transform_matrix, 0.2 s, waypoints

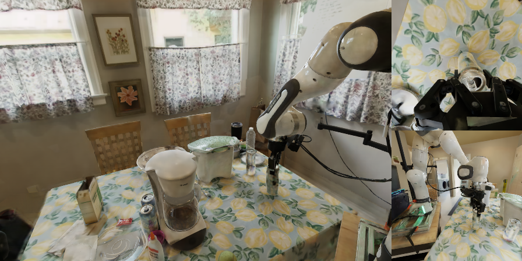R 423 -261 153, -2 1 -100, -9 100 2, 56. Camera 171 552 702, 63 -68 -38, -75 -66 -6
matrix: -0.995 -0.092 -0.023 0.423 -0.092 0.996 0.014 -0.261 0.021 0.016 -1.000 0.153; gripper: 0.056

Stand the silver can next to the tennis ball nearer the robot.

matrix: -0.994 -0.111 0.005 0.403 -0.111 0.994 0.002 -0.269 -0.005 0.002 -1.000 0.155; gripper: 0.054
